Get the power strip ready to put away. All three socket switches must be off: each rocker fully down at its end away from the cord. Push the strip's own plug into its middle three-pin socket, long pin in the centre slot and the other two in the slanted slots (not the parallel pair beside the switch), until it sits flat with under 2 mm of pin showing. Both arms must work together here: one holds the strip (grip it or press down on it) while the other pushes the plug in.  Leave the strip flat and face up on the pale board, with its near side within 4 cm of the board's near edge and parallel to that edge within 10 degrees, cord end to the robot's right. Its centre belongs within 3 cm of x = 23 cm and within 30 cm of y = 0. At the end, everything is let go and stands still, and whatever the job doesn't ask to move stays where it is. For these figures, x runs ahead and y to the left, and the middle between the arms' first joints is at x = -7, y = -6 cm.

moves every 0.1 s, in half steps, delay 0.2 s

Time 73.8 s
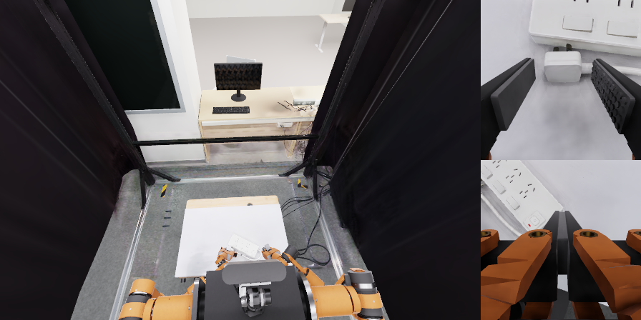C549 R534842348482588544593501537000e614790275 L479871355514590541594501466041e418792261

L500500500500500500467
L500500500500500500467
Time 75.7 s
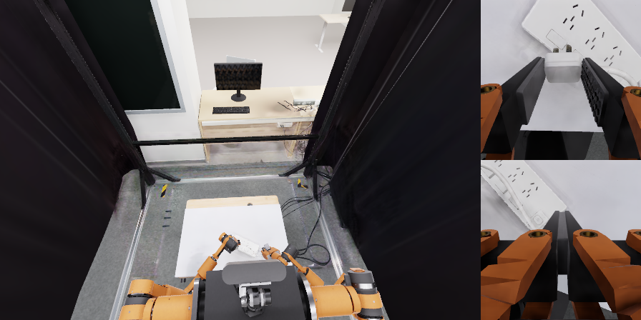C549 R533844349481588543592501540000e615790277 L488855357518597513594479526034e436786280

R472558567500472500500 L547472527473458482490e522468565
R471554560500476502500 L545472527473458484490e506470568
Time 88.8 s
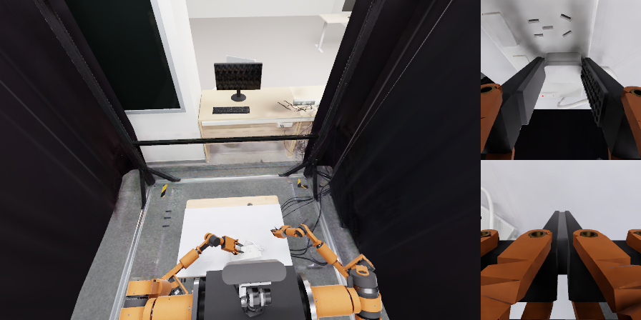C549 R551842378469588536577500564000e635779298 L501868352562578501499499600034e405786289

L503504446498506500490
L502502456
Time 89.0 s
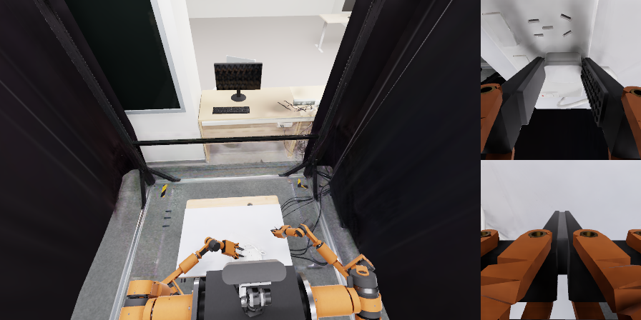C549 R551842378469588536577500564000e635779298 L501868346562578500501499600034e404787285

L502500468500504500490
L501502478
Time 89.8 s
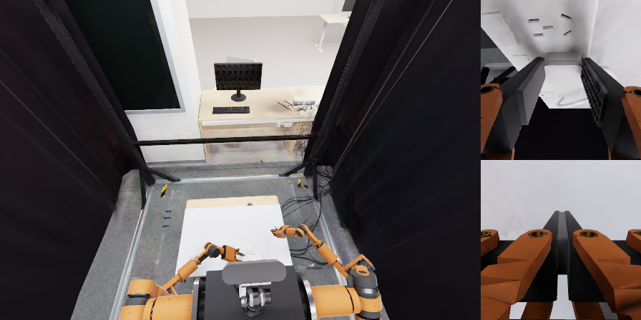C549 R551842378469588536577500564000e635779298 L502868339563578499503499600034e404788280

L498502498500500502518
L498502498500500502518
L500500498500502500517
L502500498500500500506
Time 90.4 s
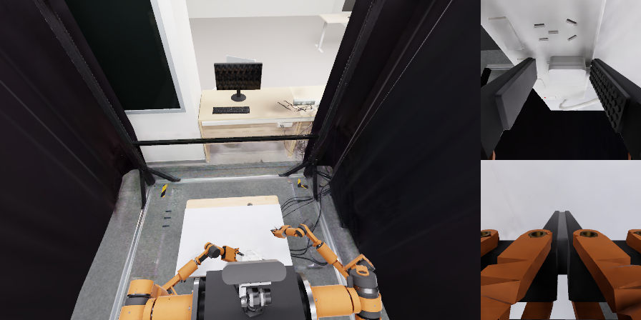C549 R551842378469588536577500564000e635779298 L501869338562579498503500600050e404788280

hold
L496496500
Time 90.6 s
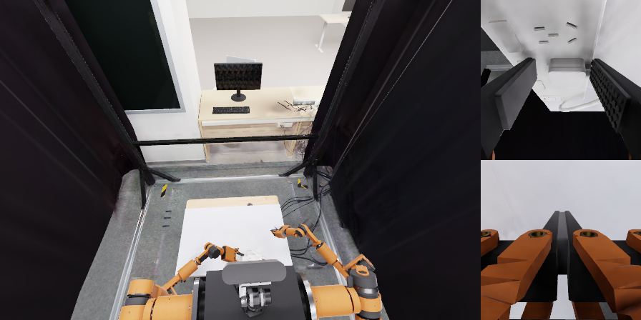C549 R551842378469588536577500564000e635779298 L501869338561579498503500600050e404788280

L492490500
L476470501
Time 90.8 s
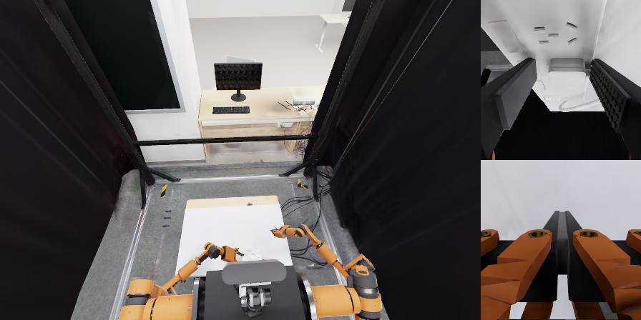C549 R551842378469588536577500564000e635779298 L501869338561579498503500600050e403788280

L462452504
L446438507500500500514
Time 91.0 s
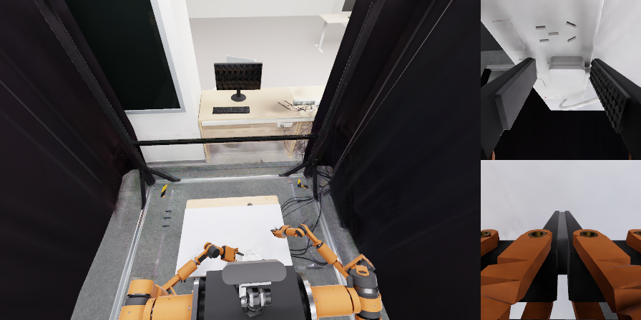C549 R551842378469588536577500564000e635779298 L499866338561579498503500600050e401788279

L437428509500500500514
L441434511500500500517
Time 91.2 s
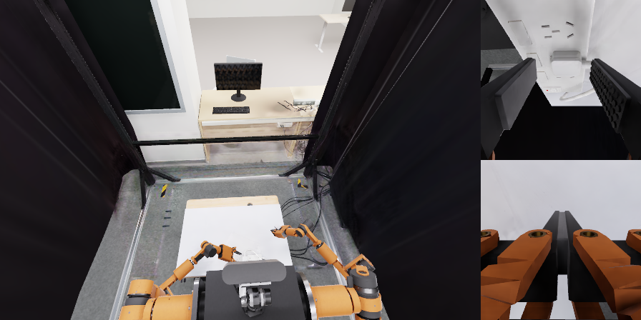C549 R551842378469588536577500564000e635779298 L494859338562579498503500600053e396787279

L447442513500500500510e466490500
L463460510500500500508e482494499
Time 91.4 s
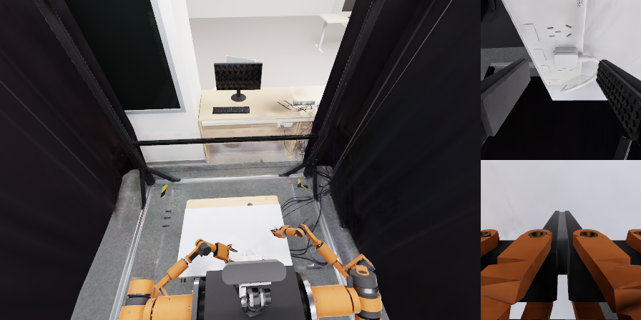C549 R551842378469588536577500564000e635779298 L489854339562579497503501600063e392786279

L480476505500500500505
L490488501
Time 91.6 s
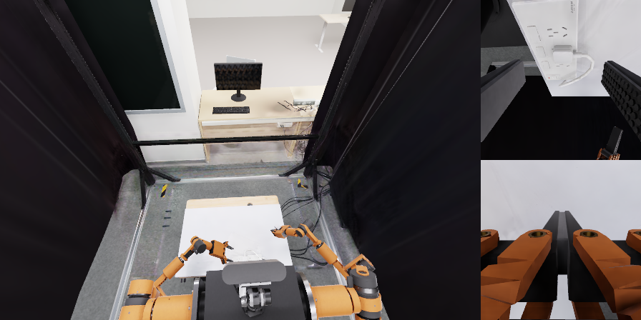C549 R551842378469588536577500564000e635779298 L484848341562579498503501600069e389786279

L496496502
hold
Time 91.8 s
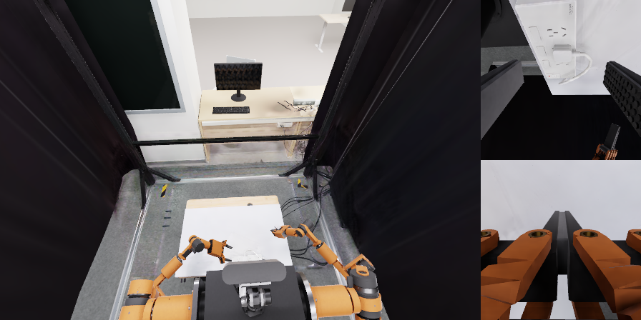C549 R551842378469588536577500564000e635779298 L482846341562579497503501600071e387785279

hold
hold
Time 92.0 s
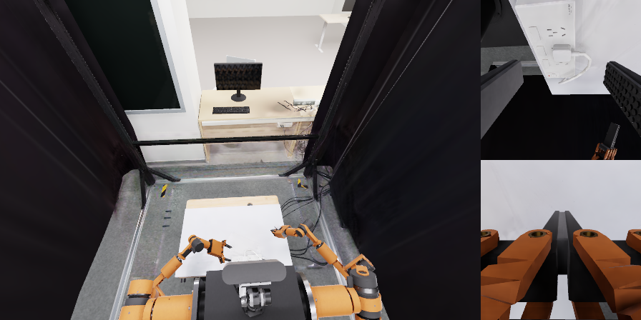C549 R551842378469588536577500564000e635779298 L482846341562579497503501600071e387785279

hold
hold
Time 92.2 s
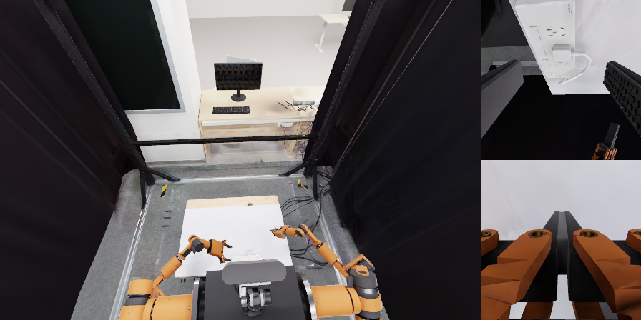C549 R551842378469588536577500564000e635779298 L482846341562579497503501600071e387785279

hold
hold
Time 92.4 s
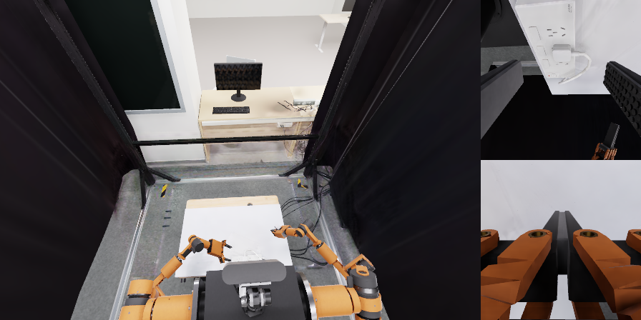C549 R551842378469588536577500564000e635779298 L482846341562579497503501600071e387785279

hold
hold
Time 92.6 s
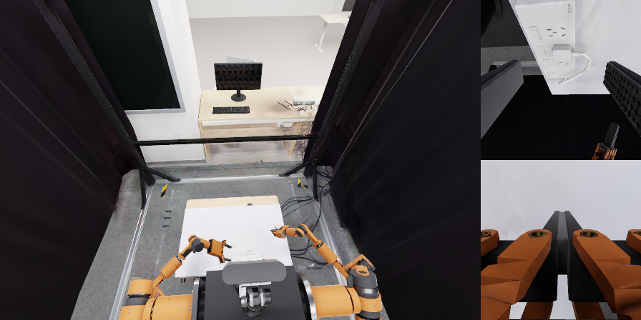C549 R551842378469588536577500564000e635779298 L482846341562579497503501600071e387785279

hold
hold
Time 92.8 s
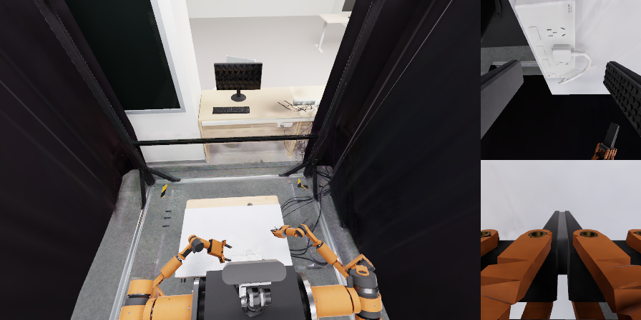C549 R551842378469588536577500564000e635779298 L482846341562579497503501600071e387785279

hold
hold
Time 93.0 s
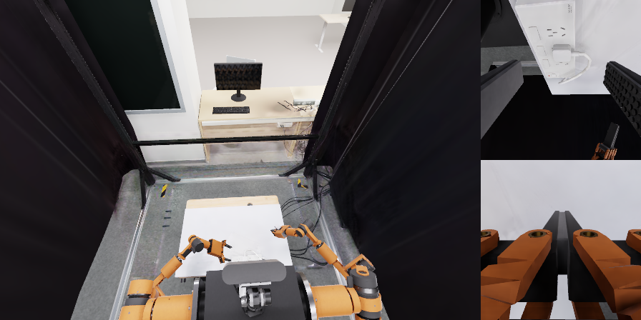C549 R551842378469588536577500564000e635779298 L482846341562579497503501600071e387785279

done
